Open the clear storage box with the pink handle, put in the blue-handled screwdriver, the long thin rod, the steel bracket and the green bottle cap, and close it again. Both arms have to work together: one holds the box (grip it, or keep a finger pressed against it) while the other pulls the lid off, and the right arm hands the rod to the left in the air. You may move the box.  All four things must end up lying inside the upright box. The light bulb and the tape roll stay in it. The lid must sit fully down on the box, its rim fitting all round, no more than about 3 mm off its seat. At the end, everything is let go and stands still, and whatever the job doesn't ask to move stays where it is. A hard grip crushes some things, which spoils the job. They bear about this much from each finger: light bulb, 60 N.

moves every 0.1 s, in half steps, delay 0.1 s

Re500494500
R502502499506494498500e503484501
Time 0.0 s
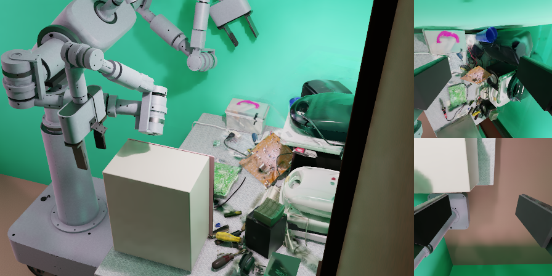C536 R420715528503600499464500407088e461694575 L539716713551584482579445471088e491727690

R503502497512490493500e505462496
R505502496516488492500e504444494
R510502498519482489500e502432495
R515504501522478485500e500420494
R518504504523474483500e495410493
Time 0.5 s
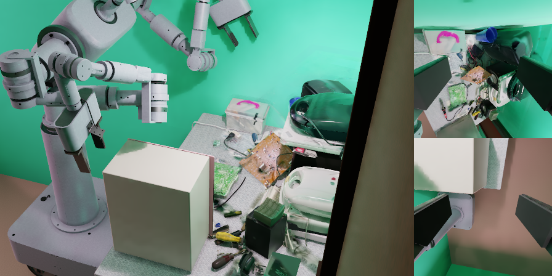C536 R421716527512598513474515405088e461681573 L539716713551584482579445471088e491727690

R524504508524468478500e491402493
R531504514523466476500e485400493
R536502521522462475500e479400495
R540500526522460473500e473402495
R543498529517460472500e470408499
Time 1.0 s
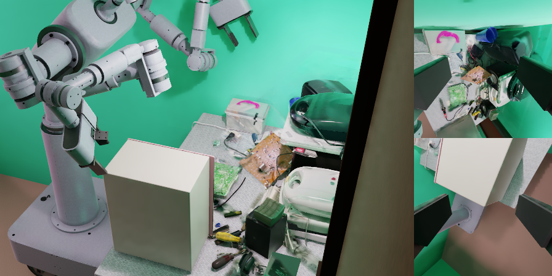C536 R428716530525589539510538408088e457655570 L539716713551584482579445471088e491727690

R544494533515460473500e467416502
R541492536512460476500e467426504
R536492533509464478500e470438505
R530492529506472481500e475452503
R523494521503478486500e482466503
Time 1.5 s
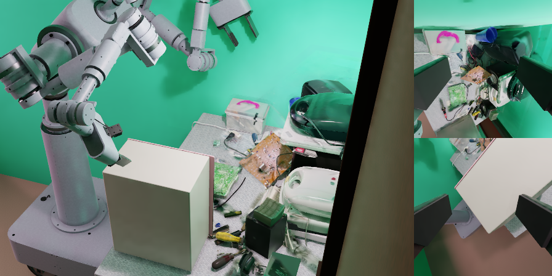C536 R439714539529576559550540423088e449634570 L539716713551584482579445471088e491727690

R513496512502486493500e490482502
R507500506e499496503
hold
hold
hold
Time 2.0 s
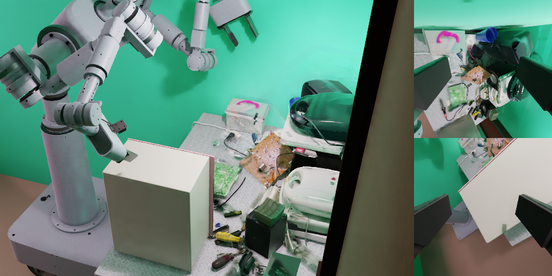C536 R441714540529574561556539427088e447630570 L539716713551584482579445471088e491728690

hold
hold
R507502514500492496460 L504516499501500504460
R516502526503486490460 L508532499503500507460
R532502556503474480460 L515568499507500519460e488550530
R546504583503462469460 L520598497508500527470e480564537
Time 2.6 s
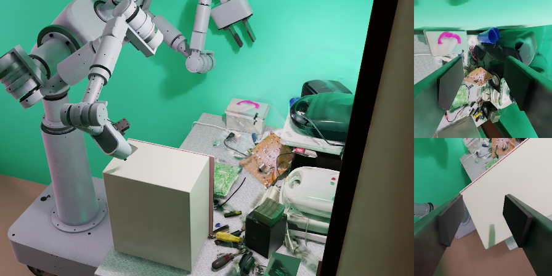C536 R443714545527572564564536433045e446629572 L541721713548586483581449470046e489731691

R556506599503456463462 L523618500511500530484
R560508608503454463479e430402524 L525626499513498534494
R559510612504460466500e423398505 L524628495511500534500
R559514617506464470500 L524628495511500534500
R556524609504476477500 L523630498513500534500
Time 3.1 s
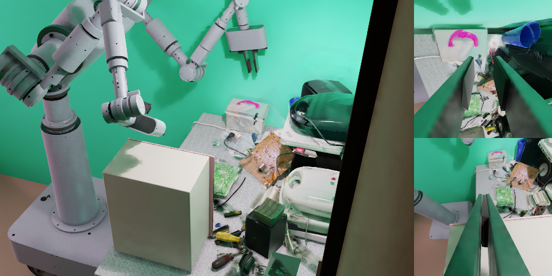C536 R459717572522562575593510464000e436615581 L548753712521598493592478467024e482743697

R551534609503484484500e471468492 L523626498511500530500e498520524
R549540608502492489500e480474486 L515618499506500521500
R548544610504500492500 L509612501503500514500
R543550608506504498500 L500578500503500507500
R543554603504506500500e515510482 L496546501
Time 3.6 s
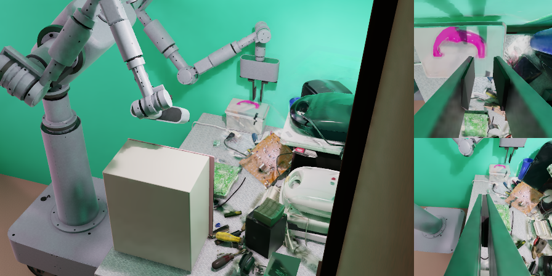C536 R475730603524557578596499471000e433611580 L552786711500600499594500466024e479749702

R543554603504506499500e519514478 L498522501
R543552608504506499500 L498506501e496494491
R542554606504506500500 Le498492488
R543556603504506500500e542544476
R540560602504506500500e546554470
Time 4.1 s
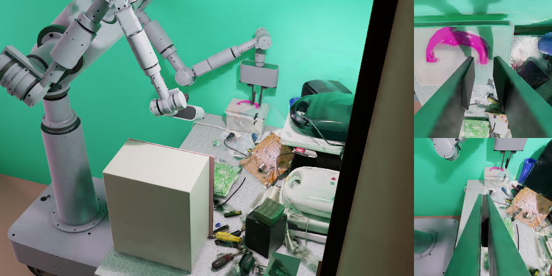C536 R487746631529556577594499465000e441620578 L553789712500600500594500467023e477750701

R539562603506506500500
R541568598506508500500
R539574594504508499500e555594471
R539578594504510499500e556608466
R538580590506510500500
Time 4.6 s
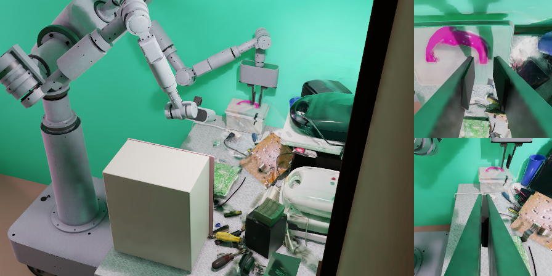C536 R500764656537552577590498457000e454642573 L553789712500600500594500467023e477750701

R537584587506510500500
R539586586506512500500e537644480
R536586585506512500500e526654479
R538586584506510500500
R539584586507510502500
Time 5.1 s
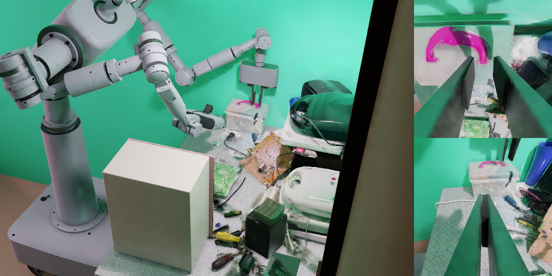C536 R513787678546548575586498448000e462679571 L553789712500600500594500467023e477750701

R536584591504510500500e485676506
R535568587504508499500e471668509
R530556585505506502500
R518538564
R511520541
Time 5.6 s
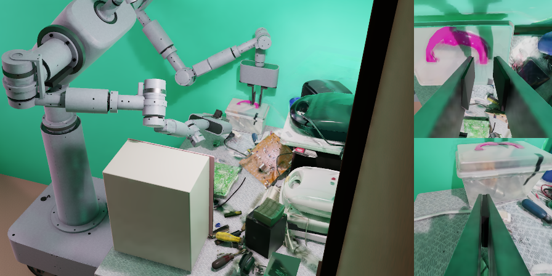C536 R522804699550546573583499444000e458715574 L553789712500600500594500467023e477750701

R505510519
R502502506
hold
hold
hold
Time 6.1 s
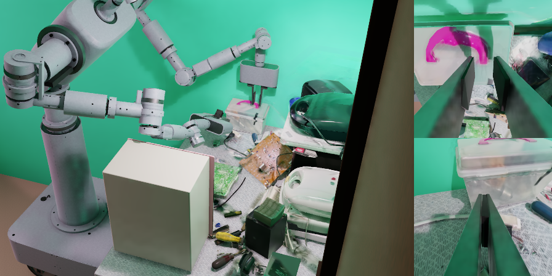C536 R521806702550546573583500444000e455722576 L553789712500600500594500467023e477751701

L499512496
L497526493
L498526494
L499520496
L497514499
L497510499
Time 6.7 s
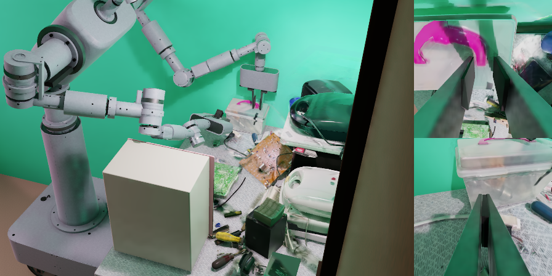C536 R521806702550546573583500444000e455722576 L553793711501600500594499466023e475752701

L500504500
hold
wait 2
L500502500501498502500
L500504500
hold
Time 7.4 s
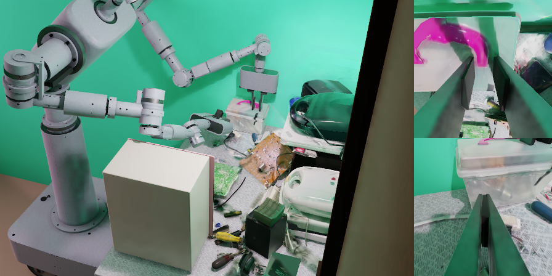C536 R521806702550546573583500444000e455722576 L553794711500600500594500467023e475752701

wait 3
L500502500498500501494
L500502500497500499494
L496500495499498498489
L494498489500496500489
L494500489500496500492
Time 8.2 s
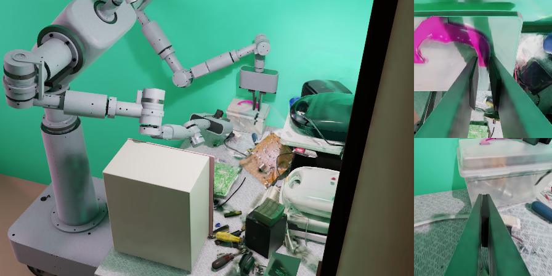C536 R521806702550546573583500444000e455722576 L553794710501600499595499468013e474752701

L493500488500496500495
L495500493500498500495
L499500498500500500504
hold
hold
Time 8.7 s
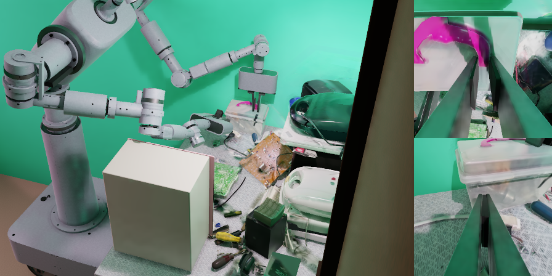C536 R521806702550546573583500444000e455722576 L552794708501600499595499470013e473752700

L499500498500496500500
L497500497501494502500
L497500497501492502500
L497500499500492500500
L495500498500492500500
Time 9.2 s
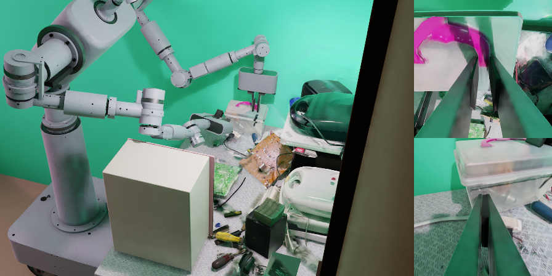C536 R521806702550546573583500444000e455722576 L551794708500600500597500474013e473751699

L495500498500490500500
L497500497500492500500
L500500500500500500500
L500500500500500500500
hold
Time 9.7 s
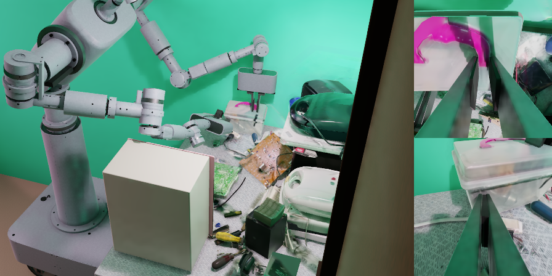C536 R521806702550546573583500444000e455722576 L551794708500600500597500477013e472751698

hold
L498494501498498494500
L498488501498498488500
L496484500496498484500
L496480500496500482500
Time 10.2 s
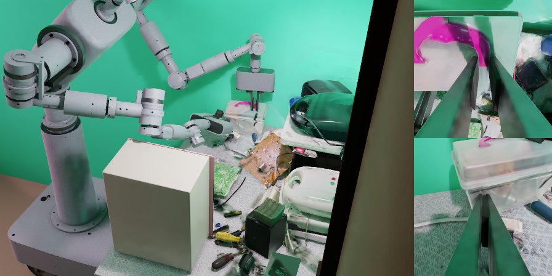C536 R521806702550546573583500444000e455722576 L550792708508600498597492478013e469753698

L495486504498500488500e477520513
R501498502 L496490506496498491500e487518516
Re495512498 L502494510
R499500503e495512498 L501496508
L502490506501500502500
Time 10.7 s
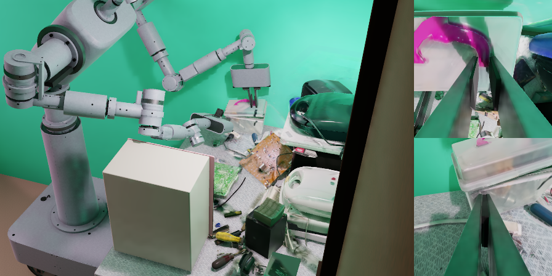C536 R522805702550546573583500444000e455723576 L550789709515599496596484478013e465756699

R501500502 L503484503501500504500
L504480500504500509500
R501500502 L506478500504502516500
R496498489498498501500 L499482492503502514500
R491496476496498501500 L492488484504500509500
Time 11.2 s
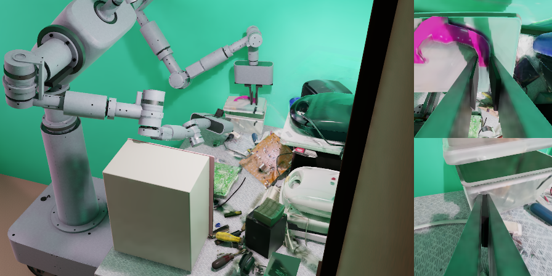C536 R521805703550546574583500444000e455721575 L550785709506600498597493478013e471752699

R477488449489494506500 L483492477503500507500
R470484419484490508500 L479492472503502507500
R467478401480488510500 L457498459501504504500
R469470388474490512500 L437504447500506500500e446518486
R472464386470494511540e520320501 L417508433500508500500e427526487
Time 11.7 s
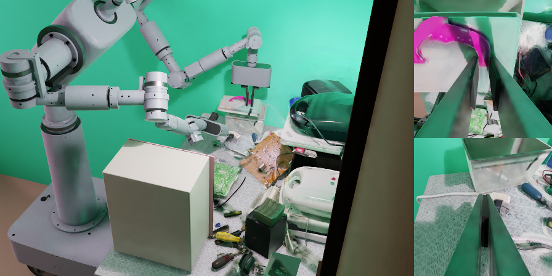C536 R513801684540559570587500450000e461698566 L542784700500600500597500477013e468750695

R474460386466496513540e504322518 L405510424502508499500
R474460386464494511530 L396510415501508502500
R478462389466498513509 L396510415501508502500e421528506
R481470386468506516500 L400512420502510499500e432534523
R480480384468512518500 L400516422502510499500
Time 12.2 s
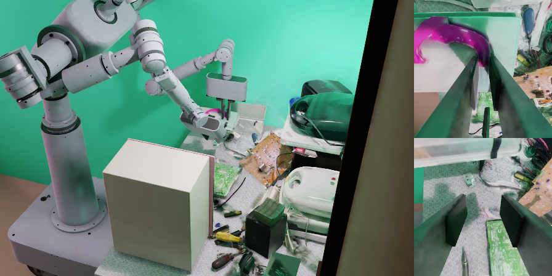C536 R505792652528583548588498452044e461659567 L516786679500600500596500471013e447757693

R486490382469518520500e482442492 L410542425500508500500
R485500380470524522500e489468481 L419570432500508500500
R491510384472530521500 L443592451
R491520384473536525500 L464606467
R491526384473540525500e505516490 L478582482
